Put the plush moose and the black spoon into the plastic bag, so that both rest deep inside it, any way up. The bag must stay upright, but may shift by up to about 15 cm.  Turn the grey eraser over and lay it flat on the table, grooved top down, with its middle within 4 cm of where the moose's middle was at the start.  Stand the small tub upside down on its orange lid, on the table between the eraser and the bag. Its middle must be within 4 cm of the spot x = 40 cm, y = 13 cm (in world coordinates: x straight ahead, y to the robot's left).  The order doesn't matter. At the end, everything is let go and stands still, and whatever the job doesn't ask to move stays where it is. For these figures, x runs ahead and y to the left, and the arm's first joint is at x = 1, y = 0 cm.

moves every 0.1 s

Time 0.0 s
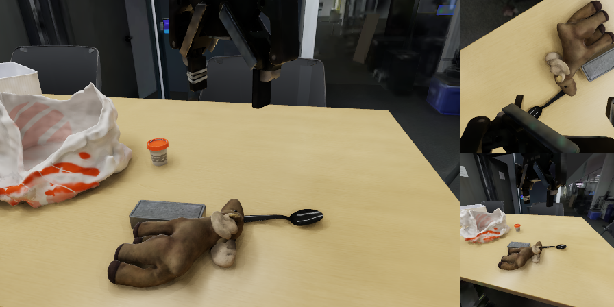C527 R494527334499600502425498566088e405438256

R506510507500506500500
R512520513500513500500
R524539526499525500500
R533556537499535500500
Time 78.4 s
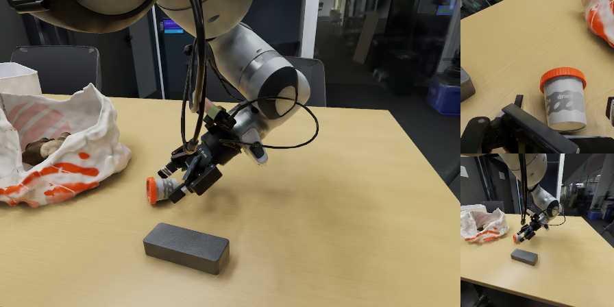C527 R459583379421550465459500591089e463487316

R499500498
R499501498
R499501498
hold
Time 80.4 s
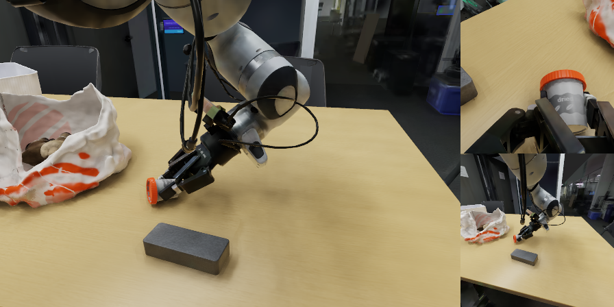C527 R459583378421549464459500591041e462486316

R500501501500500500460
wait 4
R500493501
R500485501
R498477500504498498490
R497469499507496497490
R493471496513491495490
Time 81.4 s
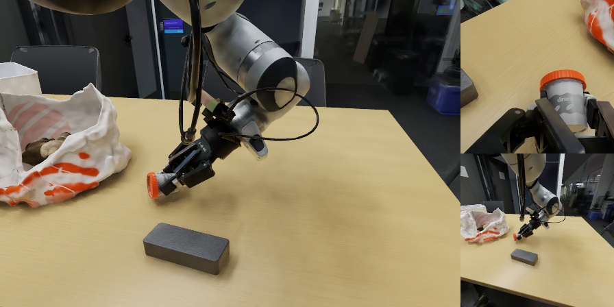C527 R459579379422552465458498591041e461483315

R490477492518488494490
R488485487521485492490
R487490483522484492490
R486492481522484492490
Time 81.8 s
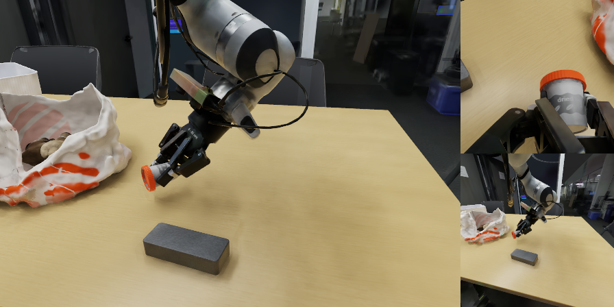C527 R457576380431565467446485583041e455472311

R487493480522484492490
R487493479522484492490
R488494479522484491490
R488494480522483491490
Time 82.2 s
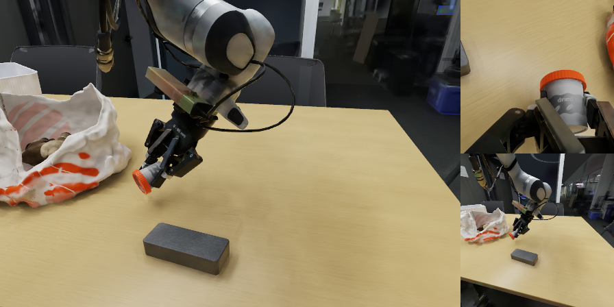C527 R454576378439575473436474572041e450462305

R488493480522483491490
R488493481522483491490
R488493482522484491490
R487492483523484491490
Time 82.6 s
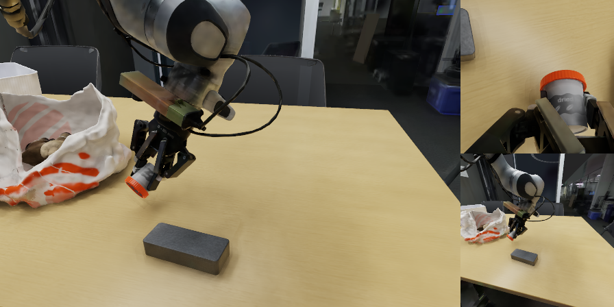C527 R452576375452586483421466551041e440451297

R486492485523485492490
R486491485523485492490
R486491486523485492490
R487492486523485491490
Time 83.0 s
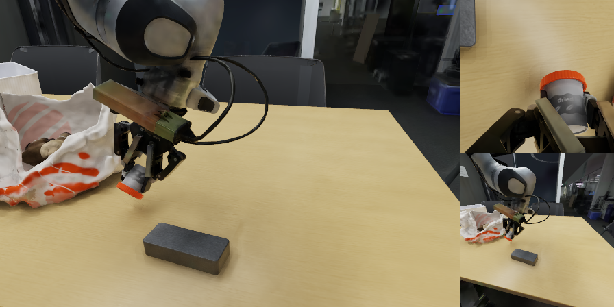C527 R449576373460592496412463531041e430444290

R488492486523485491490
R488492487523485491490
R489492487523485490490
R490492488523485490490
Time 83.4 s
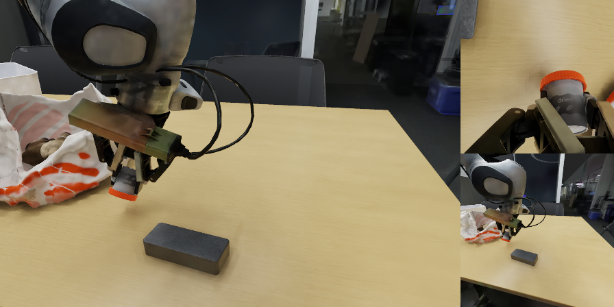C527 R446576371466593513407465510041e419440284

R490492488522485489490
R489492490522485489490
R488492491522485489490
R488492492522484489490
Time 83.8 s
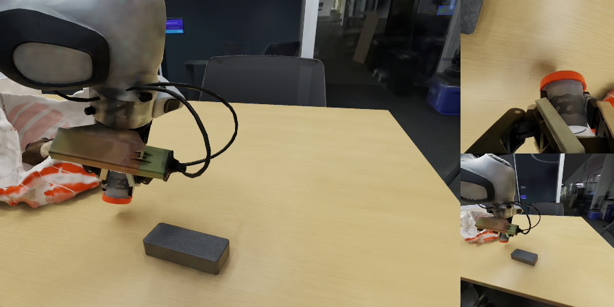C527 R443576369471591529404473491041e411438279

R489491493523484489490
R490491494523484489490
R491492494523484489490
R491494495522485489490
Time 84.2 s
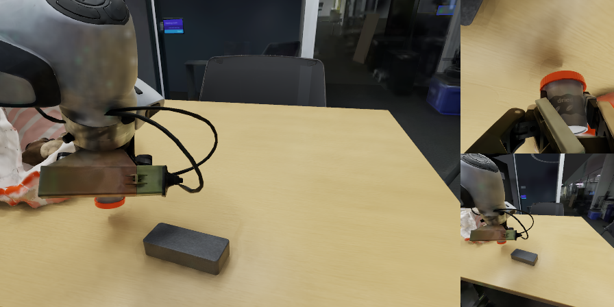C527 R440576366474586544405485472041e406438275

R491496497522486490490
R493502499517489492490
R495505501513491494490
R496505504509493496490
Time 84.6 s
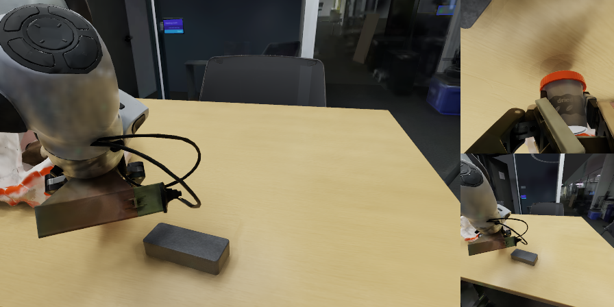C527 R439577363475581554408497462041e405437273

R496506507507495498490
R496507509505497499490
R496508510504498500490
R497508510503498500490
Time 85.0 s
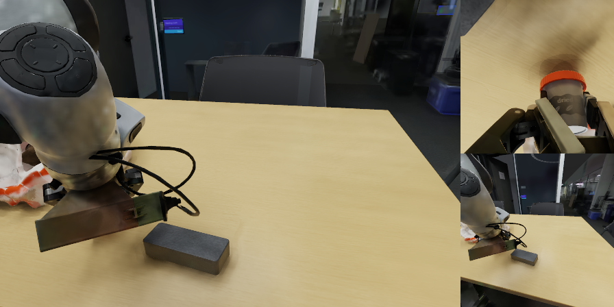C527 R438580363475580555408498460041e407438275

R499507510503498500490
R501506511503498499490
R502503512503499499490
R502501513503499499490
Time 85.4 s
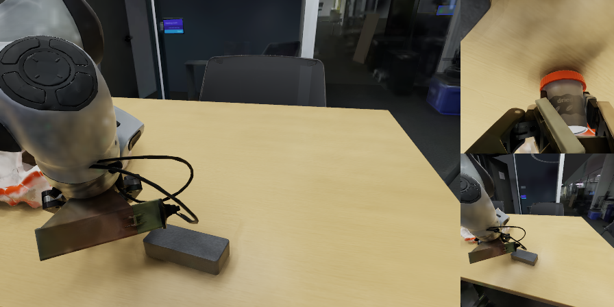C527 R437582362474580555409498459041e409438276

R502499514503499499490
R503498514503499499490
R503498514503499499490
R502498513503499499490
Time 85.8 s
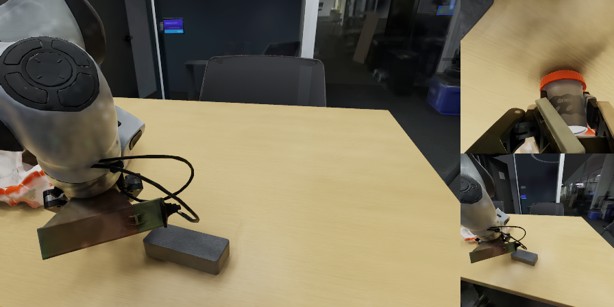C527 R437582363474579555409499459041e409438277

R502499511
R501500507
R501501504
hold
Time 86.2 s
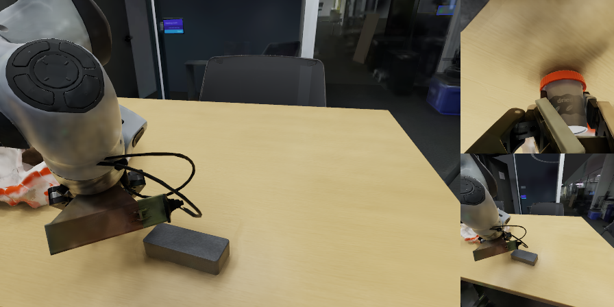C527 R438582365474578556409500458041e411438278

hold
hold
hold
hold
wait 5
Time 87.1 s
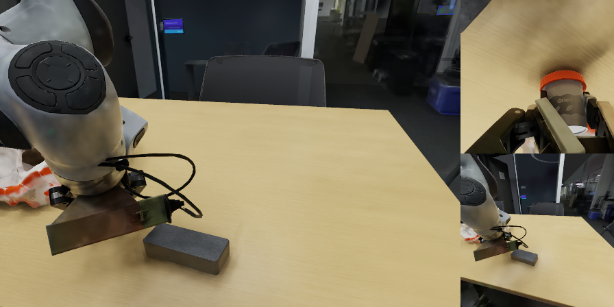C527 R438582366474578556409500458041e411438279

R500498499500500500536
R500498499500500500536
R499498499500500500536
R499498499500500500528
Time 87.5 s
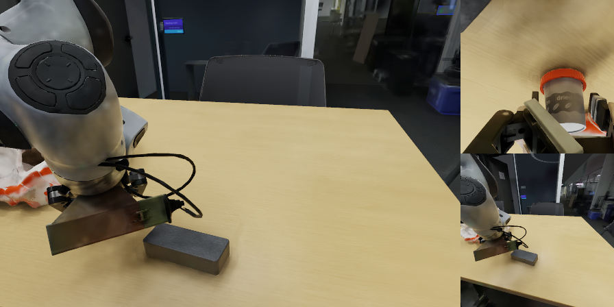C527 R438582366474578556409500458063e411438279

R499499499500500500518
R499499499500500500509
hold
R499500498
R499500498
R499500498
R499500498
R499500498
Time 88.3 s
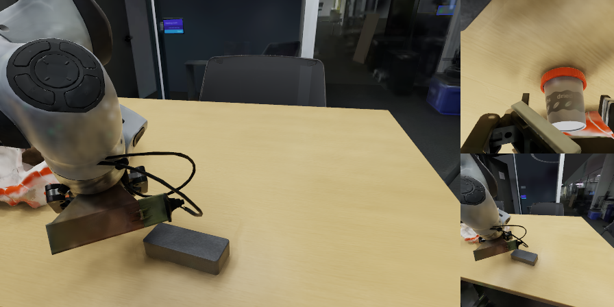C527 R438582366474578557409500458077e411438278

hold
R500492497
R501485495
R504468489
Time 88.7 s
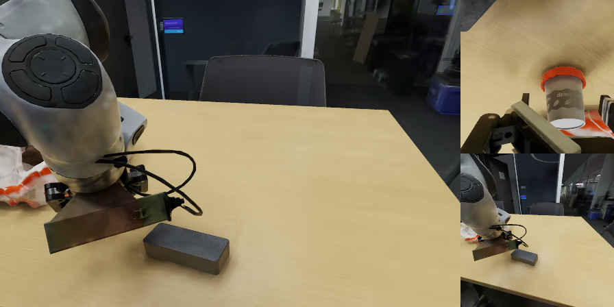C527 R438581365475579557409501459077e410438277

R505454483
R507439475501500501508
R508429469501500500508
R507436468501501500510
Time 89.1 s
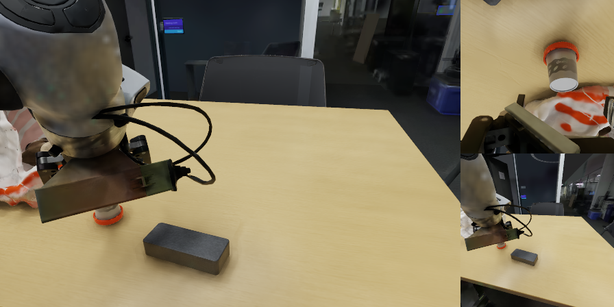C527 R442564361474578557409500458085e395438262

R505447470
R501468477
R499486484
R499497489
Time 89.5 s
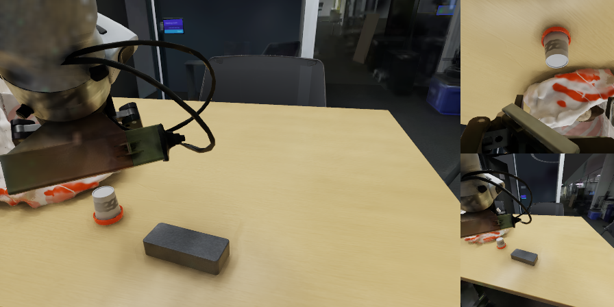C527 R442553356476577559409502460088e382443250

R501502493497499501500
R502503495497499502500
R503502496497499502500
R503501498
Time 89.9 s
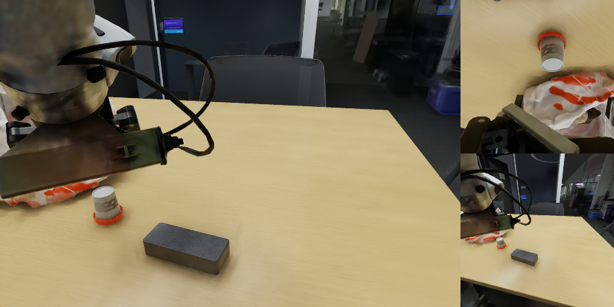C527 R442554354475578558409501459088e381443250

R503500500
R502499503
R501499504
R501500503
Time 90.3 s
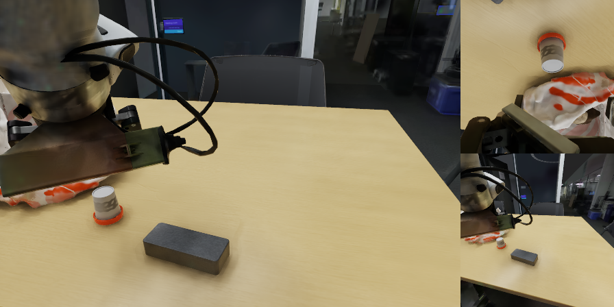C527 R443553353474578557409500459088e381443250

R501501502
R500502501
R500501501
hold
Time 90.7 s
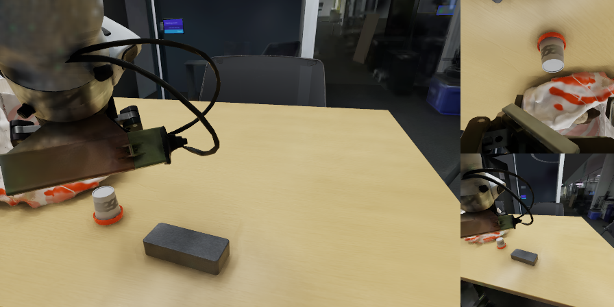C527 R443554354474578557409499459088e382442251

hold
hold
hold
hold
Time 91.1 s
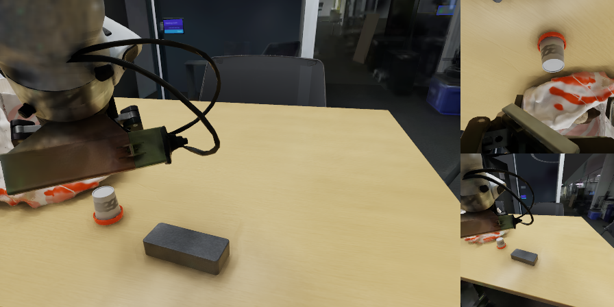C527 R443554354474578557409499459088e382442251

hold
hold
hold
hold
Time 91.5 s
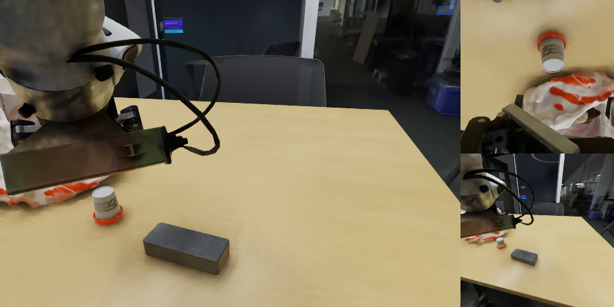C527 R443554354474578557409499459088e382442251

hold
hold
hold
hold
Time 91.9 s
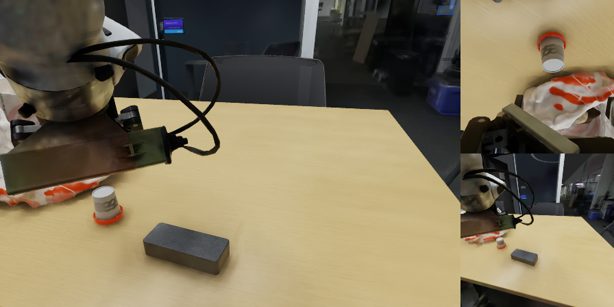C527 R443554354474578557409499459088e382442251

done
